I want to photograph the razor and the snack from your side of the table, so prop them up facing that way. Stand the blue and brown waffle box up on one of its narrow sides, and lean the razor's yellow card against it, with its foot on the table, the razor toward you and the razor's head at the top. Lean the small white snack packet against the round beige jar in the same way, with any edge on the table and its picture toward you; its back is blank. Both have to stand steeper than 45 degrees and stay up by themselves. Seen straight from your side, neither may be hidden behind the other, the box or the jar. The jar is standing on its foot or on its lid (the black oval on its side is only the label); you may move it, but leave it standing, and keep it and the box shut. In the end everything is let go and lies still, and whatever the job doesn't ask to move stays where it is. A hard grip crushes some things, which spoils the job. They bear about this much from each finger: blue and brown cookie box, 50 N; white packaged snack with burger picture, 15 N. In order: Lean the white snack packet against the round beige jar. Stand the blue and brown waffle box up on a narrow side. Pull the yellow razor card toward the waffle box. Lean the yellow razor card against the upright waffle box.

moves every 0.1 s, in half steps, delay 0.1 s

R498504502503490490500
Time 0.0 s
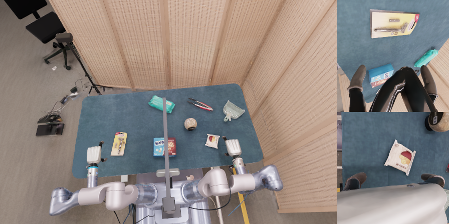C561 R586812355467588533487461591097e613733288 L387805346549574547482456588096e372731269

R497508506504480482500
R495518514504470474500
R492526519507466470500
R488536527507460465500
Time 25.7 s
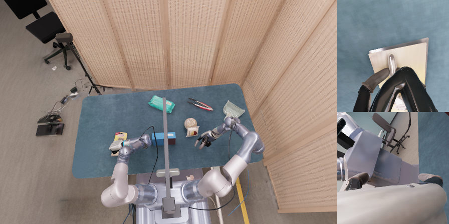C561 R542809353423518439482586548089e596718325 L400848360503599517402500520008e431761327

L500476500
L494452499
L494438499
L492458499
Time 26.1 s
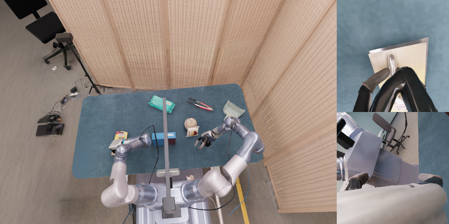C561 R542809353423518439482586548089e596718325 L401842360504599516402501521008e428758329

L492486497e491482507
L496500498e498490504
L498498502
L498498504
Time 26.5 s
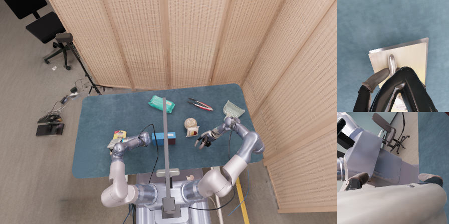C561 R542809353423518439482586548089e596718325 L401839360504599516402501520008e425755330

L498498502
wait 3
L525502490498514500498
L550504478496526502498
L572506460494532501498
L583504453496534504498
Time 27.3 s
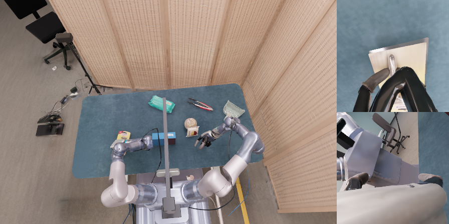C561 R542809353423518439482586548089e596718325 L407839357505599515405500531008e426755330

L585506453494538503498
L580506455494540503498
L564506464496536504498
L551508468496534504498e544496502
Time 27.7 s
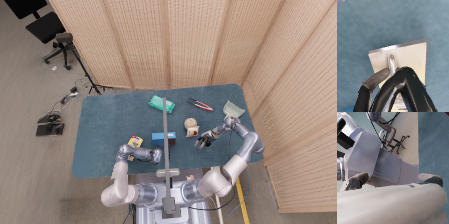C561 R542809353423518439482586548089e596718325 L425841347507599509418501557008e433759329

L528516482498526502498e538490505
L515524487494520501498
L505526492496510502498
L502524496
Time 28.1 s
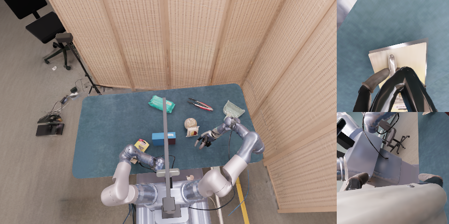C561 R542809353423518439482586548089e596718325 L429845345507600506427501568008e439759329

L500514500500500500534
L500506498500500500534e508494503
L500502498500500500520e508492505
L500500498500500500505
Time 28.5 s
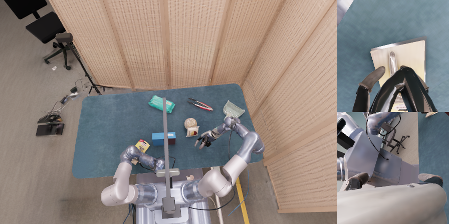C561 R542809353423518439482586548089e596718325 L430846345507600507427500568028e440760328

hold
hold
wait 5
R494498499515496507500 L500492500
R490498499529492515500 L500484500
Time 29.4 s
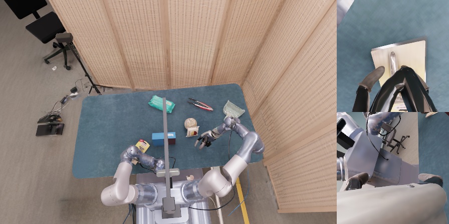C561 R541809353424519438480584551089e598718323 L430846345507600507427501568029e441759329

R476494494538492520500 L500474502
R465492489546492520500 L500470502e505468516
R445488485554490521500 L498466502e506460519
R433488482558490521500 L496462502498502500500
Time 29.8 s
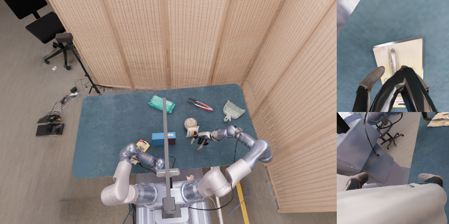C561 R534808353426530440465558573089e605721312 L429840345507600507427500568029e439754331

R417486483560490519500 L480462502496502500500
R405484483560492519500 L466462503
R389482486563492516496 L454462502498500502500e470452517
R381484487561494514500 L450464501e471448515
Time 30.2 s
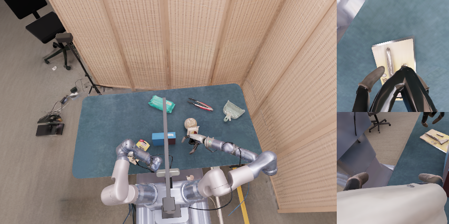C561 R518807351426548453455517588089e609731306 L423833345507600505427502569029e435746334

R372484491556494507495 L450464501498502502500
R368484496550494502500 L450464501
R364488498541492496492 L448464501
R362494498535492491493 L449464503
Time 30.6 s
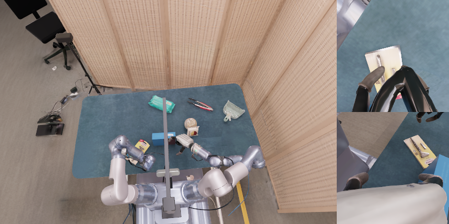C561 R498806351429564469451488586087e601744316 L414826345506600503428502569029e428738336

R363502502529488485492 L450466501
R365508504524486480495 L450464501e464446497
R370518514520484474494 L450464501e465444493
R372524519519482470500 L451462504
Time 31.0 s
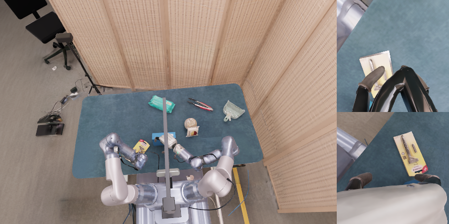C561 R471809354445581479441480578074e571754336 L403818345506600504428502569029e419728335

R381536527519480468500 L453464504
R387544530517478465500 L454464502
R403562533513478465500 L458466502502498500500
R411570534513478467500 L462470503
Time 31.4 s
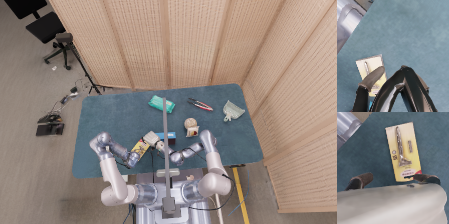C561 R451820361469594483427489568072e544751342 L393811345506600504427501569029e411718332

R435582528510480473500 L470474501502500498500
R452586520508482477500 L474478502
R477578508504488482500 L478482502502500498500
R486562499503492490500 L482484502
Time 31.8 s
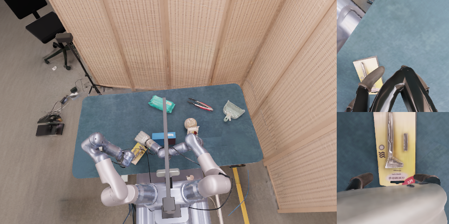C561 R443836367488598486419498559072e529751339 L388806346507600506427501568029e406712328

R492534495 L490490499
R497512494
R496500496
R496500498
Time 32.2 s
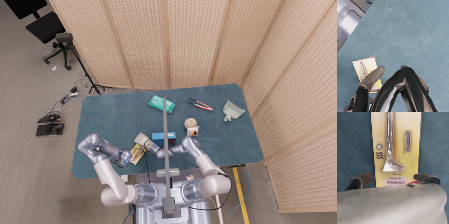C561 R442840367490599487418499558072e526754337 L386805345507600506427501568029e405710327

R496500496
R496500496
R496500496
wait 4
R500506498
R500510496
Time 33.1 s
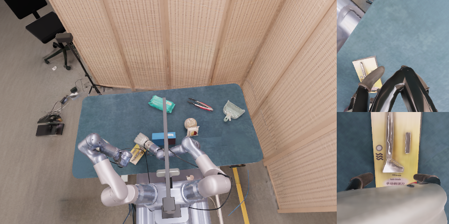C561 R442840366489599487418499557072e526754336 L386805345507600506427501569029e405710327

R500514496
R500516496
R502516496498500500500
R503516494e490496497
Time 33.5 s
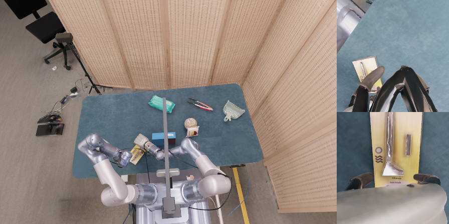C561 R441843365489598486418499557072e524755335 L386805345507600506427501569029e405710327

R504514498e486494497
R502510500
R500510502
R500512500
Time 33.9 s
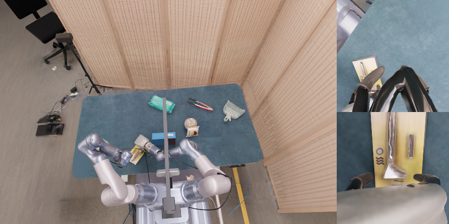C561 R441845364489598486418499557072e523755334 L386805345507600506427501569029e405710327

R500512500
R502510500
R502510500
R504510502e488494497
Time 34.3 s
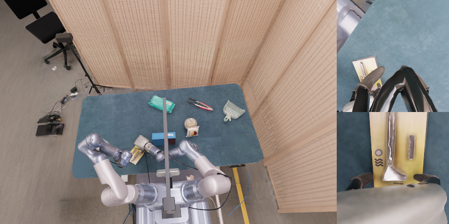C561 R441846364489598486418499557072e522756334 L386805345507600506427501569029e405710327

R504510502e488494497
R500500500500500500500
R500500500500500500500
hold
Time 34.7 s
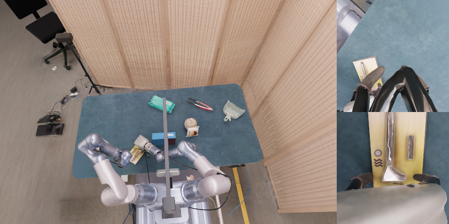C561 R441847365488598486418498557071e521756333 L386805345507600506427501569029e405710327

hold
R502504500500500500460
R502504500500500500460
R502504500500500500460
R502502498498500500466
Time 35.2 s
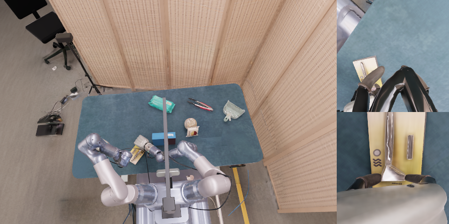C561 R440847365488598487418498557041e521756333 L386805345507600506427501569029e405710327

R502490498498500500466
R502478500500500500466e493470511
R500452502e492450519
R495430508
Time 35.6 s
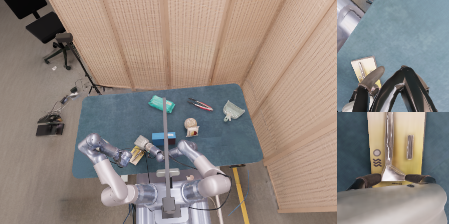C561 R441844363489598485418499557041e521752335 L386805345507600506427501569029e405710327

R495448508
R495476506
R498494502
R498496502
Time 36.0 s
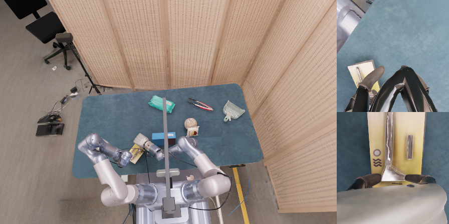C561 R441838364488598486418498557041e521747337 L386805345507600506427501569029e405710327

R498496504
R498496504
R498496502
R498496502
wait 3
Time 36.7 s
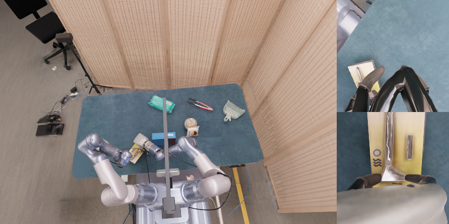C561 R441837364488598486418498557041e521746337 L386805345507600506427501569029e405710327

hold
R500480478504486498490
R500460456508474497490
R514438439510464497490
R528424436512460497490
R555424449516458497490
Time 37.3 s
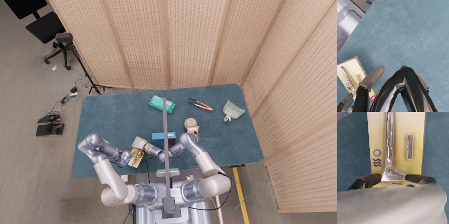C561 R442826353493599491407496536041e527737341 L386805345507600506427501569029e405710327

R575430465520458500490
R597446491528468503490
R608458508532474505490
R612476524540484506490
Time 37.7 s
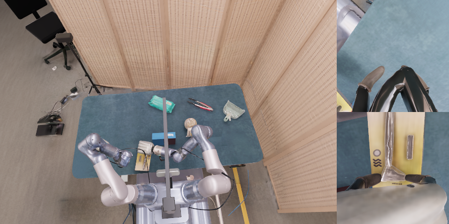C561 R458814348491599510401490507041e543730346 L386805345507600506427501569029e405710327

R613488536550490506490
R599500535554496505490
R583506534556502503490
R562512528556504501490
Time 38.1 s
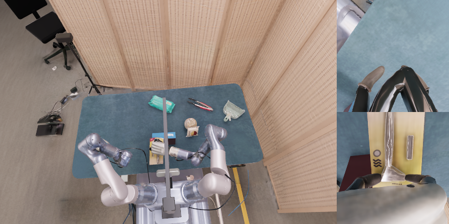C561 R477811356486586549401487495041e558737345 L386805345507600506427501569029e405710327

R552516525556506499490
R537516517548506500490
R527516512542506500490
R517514510538506501490
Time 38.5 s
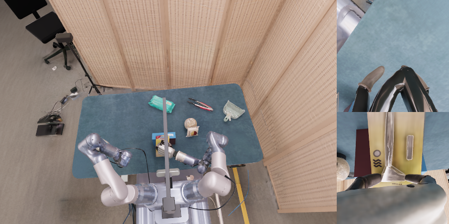C561 R485812361489561578401490493041e561752341 L386805345507600506427501569029e405710327

R511514507532504501490
R505518510520504500490
R501522514512502501490
R501522516506502501490
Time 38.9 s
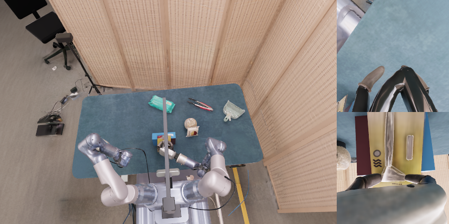C561 R486815364490548587401491494041e561761337 L386805345507600506427501569029e405710327

R501522516
R499514508500500500533
R500508502500500500533
R500504498498500500525
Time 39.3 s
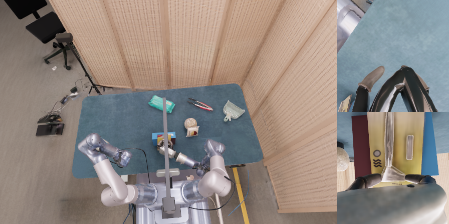C561 R486817366490546588401491494056e560763336 L386805345507600506427501569029e405710327

R500504498498500500507
R502504498
R502504498
hold
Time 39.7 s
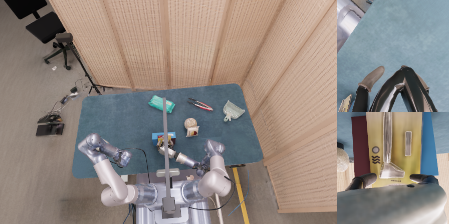C561 R486818366491547588401490494059e560763336 L386805345507600506427501569029e405710327

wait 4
R499494484
R501490466
R516486455500500504500
R532486455497500506500
R570492476497502506500
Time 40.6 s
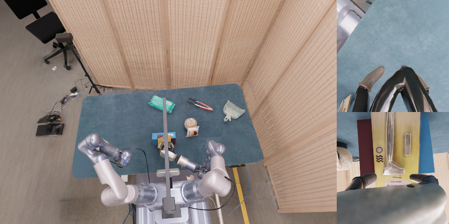C561 R489816358489546588401489493059e563763335 L386805345507600506427501569029e405710327

R599494495
R618496511
R618496511502504496500e574476483
R610496508505504494500e568476480
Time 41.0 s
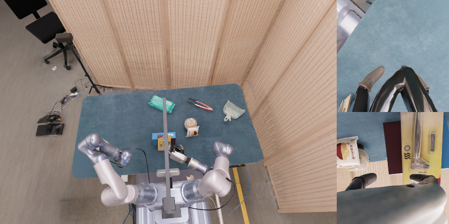C561 R508815357488547587401488493059e573761332 L386805345507600506427501569030e405710327

R602496505503504494500
R578494503
R562494502502500496500
R534496501
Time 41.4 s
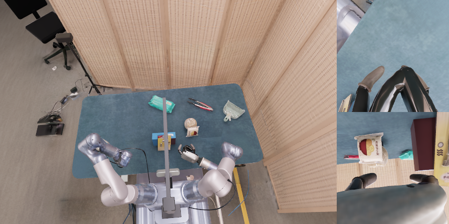C561 R524814357490547588401490494059e582758329 L386805345507600506427501569030e405710327

R514496503
R502496502
hold
hold
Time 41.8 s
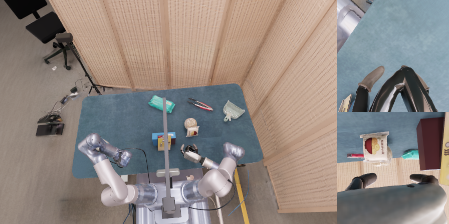C561 R526814357491547588401492494059e584757329 L386805345507600506427501569030e405710327

hold
hold
hold
hold
